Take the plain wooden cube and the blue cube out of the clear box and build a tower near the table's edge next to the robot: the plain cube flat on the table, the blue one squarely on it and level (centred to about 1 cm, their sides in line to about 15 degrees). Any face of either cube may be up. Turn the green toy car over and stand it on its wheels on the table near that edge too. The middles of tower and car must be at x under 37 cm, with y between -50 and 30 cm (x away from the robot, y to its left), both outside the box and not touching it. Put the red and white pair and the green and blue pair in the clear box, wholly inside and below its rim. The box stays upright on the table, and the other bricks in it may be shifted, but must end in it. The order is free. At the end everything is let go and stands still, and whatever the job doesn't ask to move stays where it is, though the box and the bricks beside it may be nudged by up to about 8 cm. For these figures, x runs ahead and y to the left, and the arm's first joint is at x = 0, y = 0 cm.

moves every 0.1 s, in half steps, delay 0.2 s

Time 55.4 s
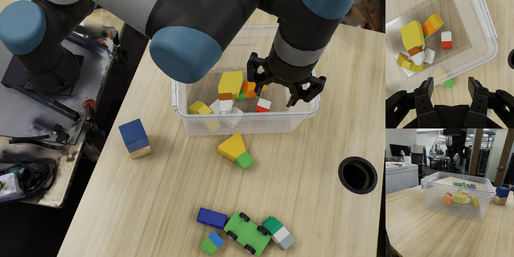C567 R541653321501600500589500455054

R428604315500532500500
R374648244502546501500
R394620300502536501500
R360640277502542501500
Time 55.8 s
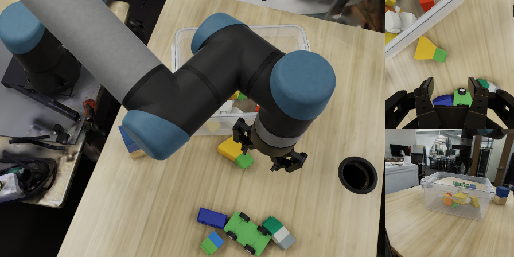C567 R532666296501600499582499443054

R390608339502530501500
R395598361502528501500
R425570407502518501500
R451548442502512501500
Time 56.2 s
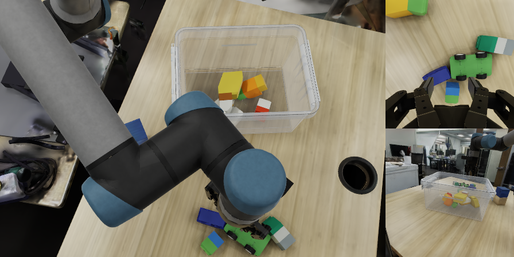C567 R518680272500600500572499431054

R470530470502506501500
R485520486
R493514496
R496512500
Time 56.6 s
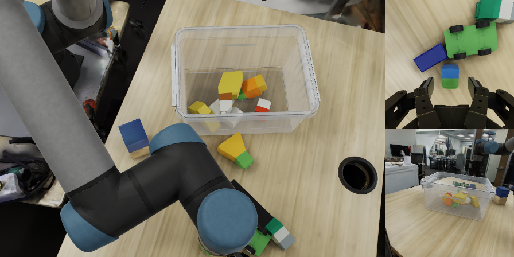C567 R512684265500600500569500427054

R497510501
R499506502
hold
hold
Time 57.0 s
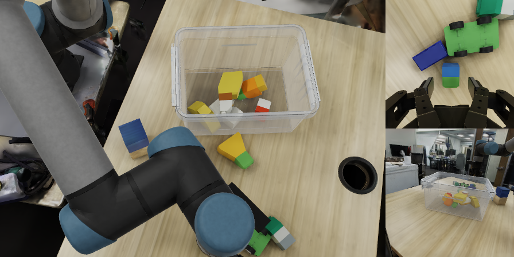C567 R512686265500600500568500427054

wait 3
R500508500
R499516497
R499526497
R497532496
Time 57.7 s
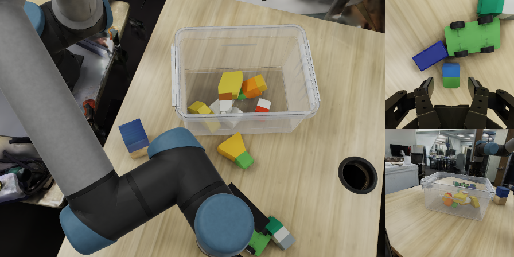C567 R512686265500600501568500427054

R497536496
R497538496
R499538497
R499540497
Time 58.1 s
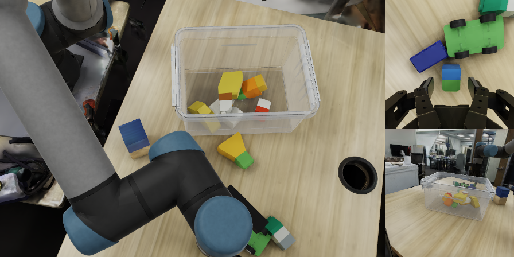C567 R512690265500600501569500427054

R499534497
R499528497
R498518499500502500460
R498510499500502500460
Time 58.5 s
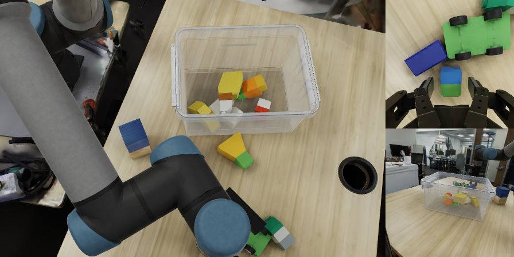C567 R512694265500600501569500427054

R498506499500502500460
hold
R499502497500500500462
R499502497500500500470
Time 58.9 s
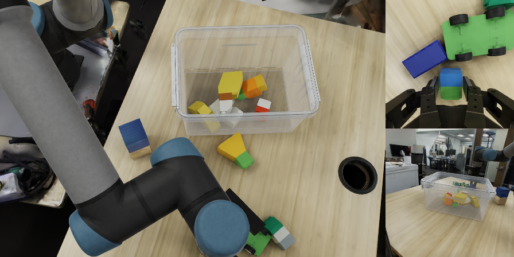C567 R512696265500600501568500427030

R498502499500500500470
R498502499500500500470
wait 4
R498478499
R498452499
R499410506500496500490
R499370511500492500490
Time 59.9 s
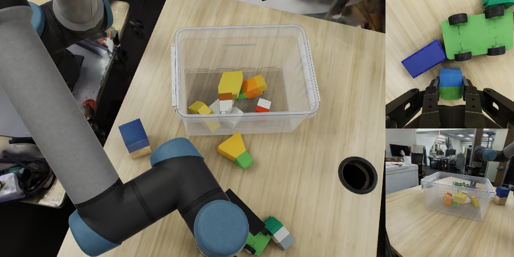C567 R511695264500600501568500427030

R501356534498476499490
R501352556498462499490
R500358576498450499490
R501366588498442499490
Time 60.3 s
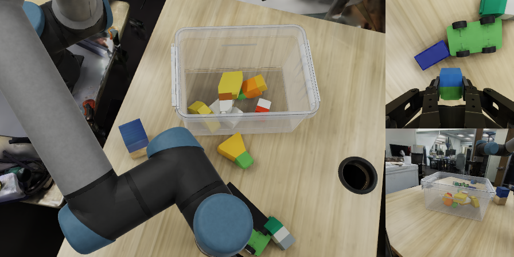C567 R511682267500600501572501430030

R502372595498438499490
R502378599498436499490
R501380601498434499490
R500382603500434500490
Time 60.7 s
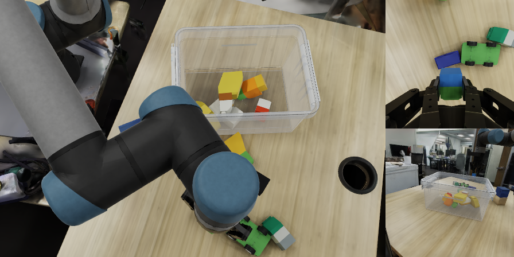C567 R511666277500600501586500449030

R500384603500434500490
R500384605500434500490
R500382603498434499490
R500382603498434499490
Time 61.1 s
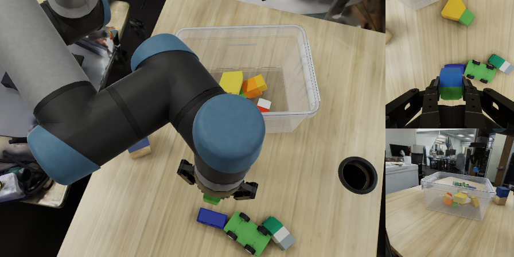C567 R511653288500600501597500474030

R501382601498434499490
R500384600498436499490
R500398587498444499490
R499414573498452499490
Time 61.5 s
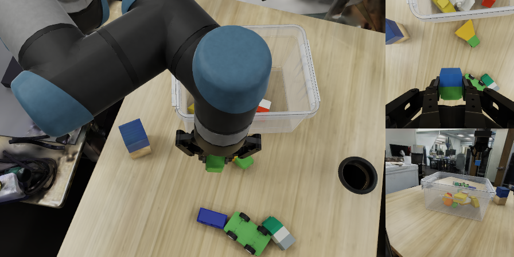C567 R511640300500600501600500501030

R499438551498466499490
R501458534498478499490
R501472521498488499490
R501482512498494499490
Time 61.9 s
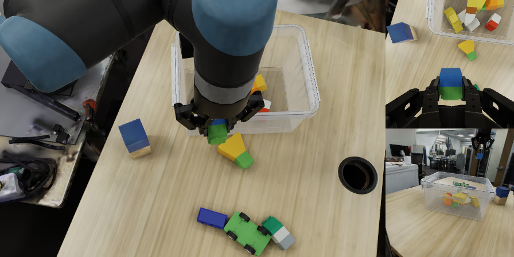C567 R511632308500600501598500519030

R501486507
R500488504
R500490504
R501492503
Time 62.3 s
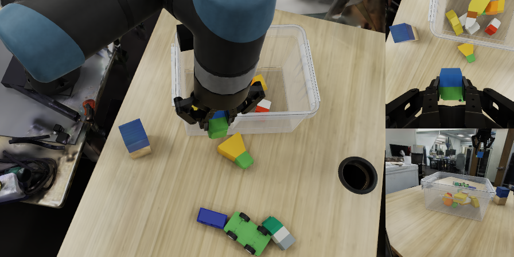C567 R511631309500600500598500521030

R501496503
hold
hold
hold
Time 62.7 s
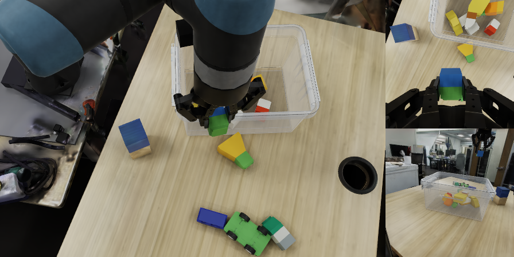C567 R511629309500600500598500522030

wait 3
R505514513502496501490
R517544551502484501490
R529588608500466500490
R535636673500446500490
R527674730500428500490
R518646694500440500490
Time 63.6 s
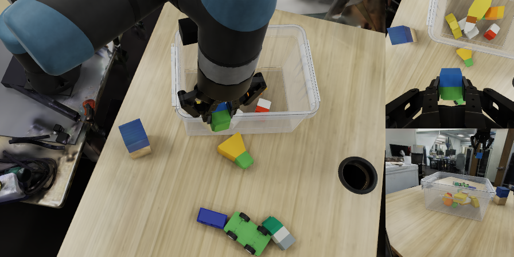C567 R514636317500600500596500530030

R498658716500434500490
R478656717500434500490
R476622671500448500490
R466616664500450500490
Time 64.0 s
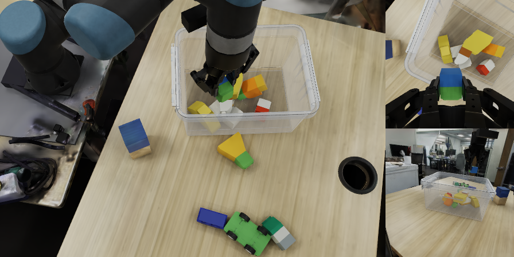C567 R516655343500600500584500554030

R466590628500462500490
R474564590500472500490
R481540556500482500490
R489522530500490500490
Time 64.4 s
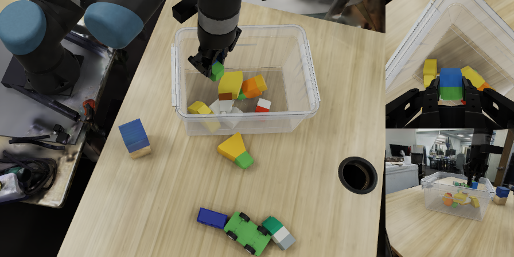C567 R512668361500600500572500570030

R495512515
R496506507
R498504504
hold
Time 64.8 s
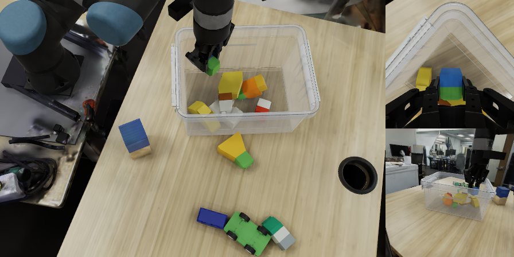C567 R511671365500600500569500572030

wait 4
R500510500
R500520500
R500530500
R500538500
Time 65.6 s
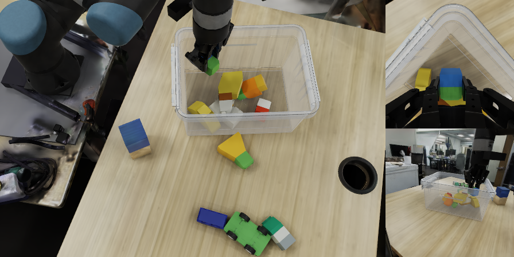C567 R511671365500600500569500573030

R500544500
R500546500
R500548500
R500548500
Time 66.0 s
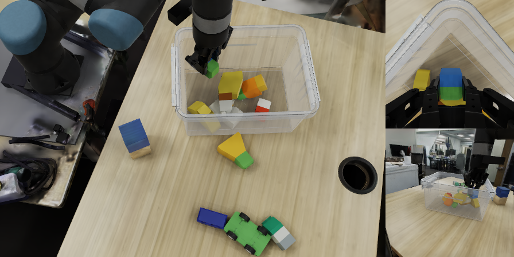C567 R511675365500600500569500573030

R500550500
R500550500
R500550500
R500550500
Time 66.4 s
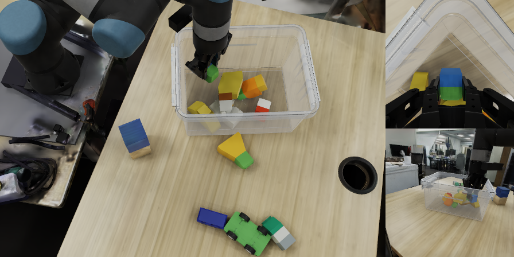C567 R511681365500600500569500573030

R498548499
R498548499
R498548499
R500548500
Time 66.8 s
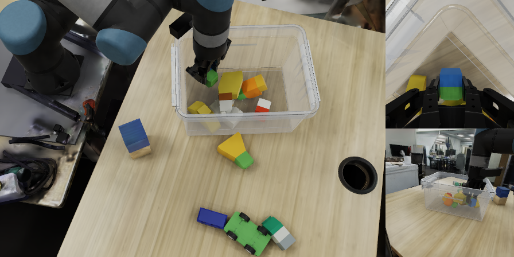C567 R511686365500600500569500573030

R500542500
R500534500
R500524500500500500516
R498516499500500500516
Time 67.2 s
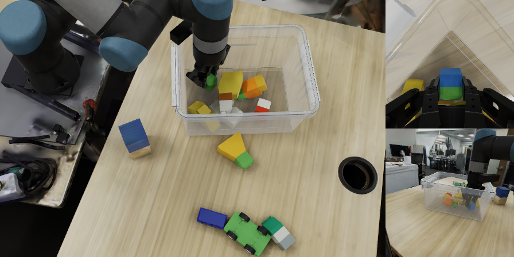C567 R511691365500600500569500573030

R498510499500500500516
R498506499500502500516
R498504499502502501510
hold
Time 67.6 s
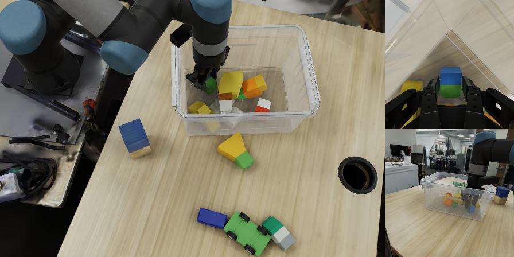C567 R511693365501600500568500573046

hold
hold
hold
hold
hold
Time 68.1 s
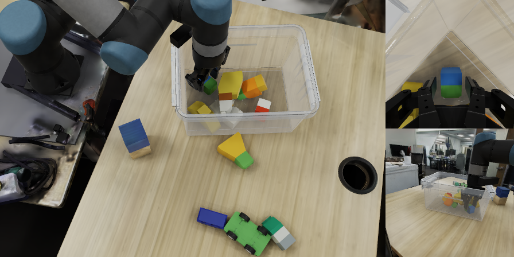C567 R511693365500600501569499572045

hold
R503474499
R503448499
R503406490
R504370482
R508352453498498499510
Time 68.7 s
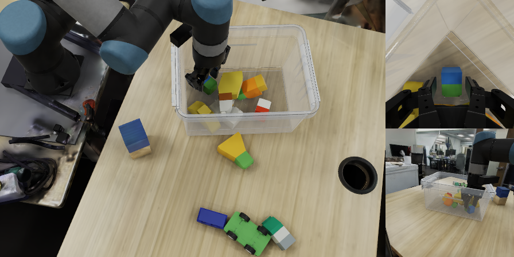C567 R511690365500600501569500572045

R509344427498498499510
R512346403498498499517
R509382418498500499517
R510384411498500499508
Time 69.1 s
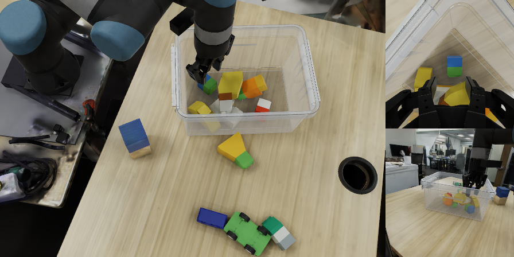C567 R512673359500600501569500572055

R511384405498500499514
R515374393498500499508
R515366385498500499514
R515362380500500500514
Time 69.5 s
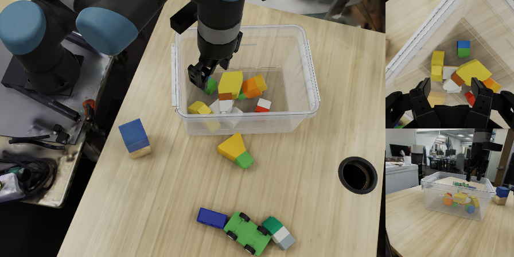C567 R513659348500600500569500572063

R512394408500500500511
R509412424500498500510
R506428438
R505450458
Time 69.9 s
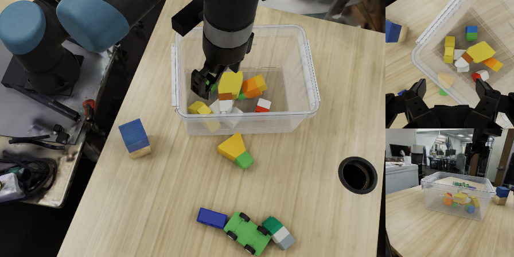C567 R515644335500600500569500572077

R503468470
R504482484
R502490492
R502496496
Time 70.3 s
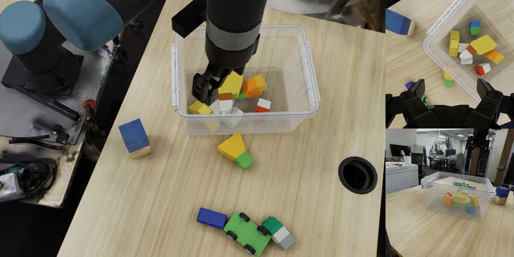C567 R516639330500600500569500573080

hold
hold
hold
hold
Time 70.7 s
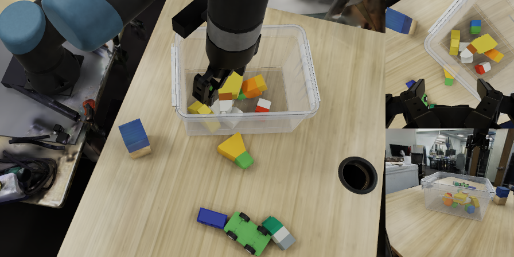C567 R516638329500600500569500573080

R503504495
R512520477497500496500
R525542450497498492500
R536568418493498488500
R547596387491496482500
R550620362488494479500
R547640342485492477500
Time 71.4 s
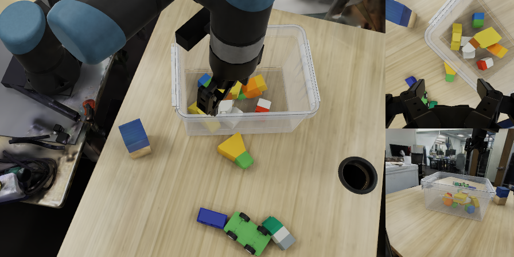C567 R519644322504600498568499573080

R539652330483490476500
R528658326481490475500
R517658330480490477500
R503654341478490478500
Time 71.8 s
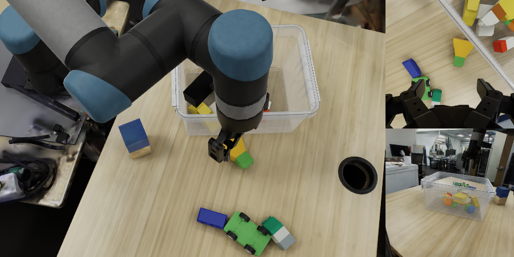C567 R525660303514599492565497576080

R493642356478490480500
R485626377479492483500
R482604402482494487500
R484576429487496491500
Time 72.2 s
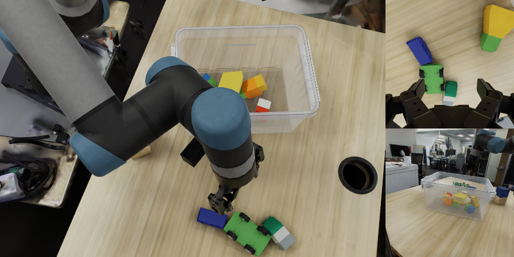C567 R526677284523596484562498579080

R487550458492498494500
R491530478
R495518491
R497510496
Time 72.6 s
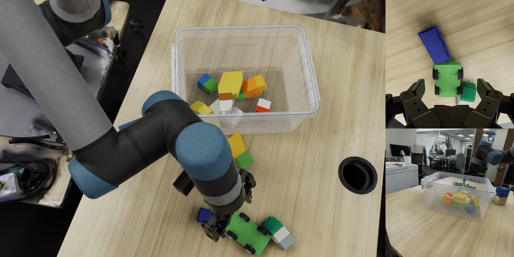C567 R524686276527594480560500580080

R498506499
R497504501
hold
hold
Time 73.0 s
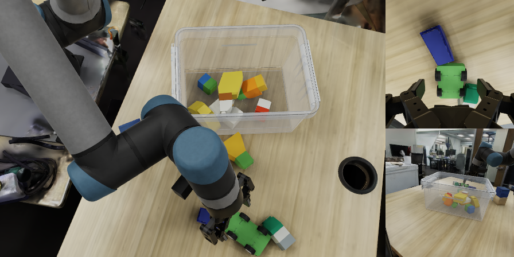C567 R524687275527594479560500580080

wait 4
R505506498
R507514495
R511524492
R513530491
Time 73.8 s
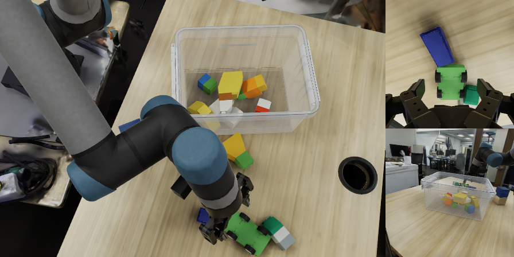C567 R524688275527594480560500580080

R514532489
R516534490
R515534492
R515536492
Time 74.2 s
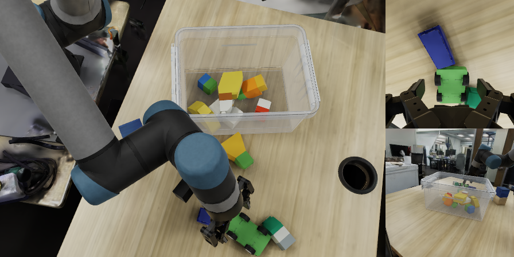C567 R525691274527594480561500580080

R514530494
R512524495
R511516496500502500460
R508508497500502500460
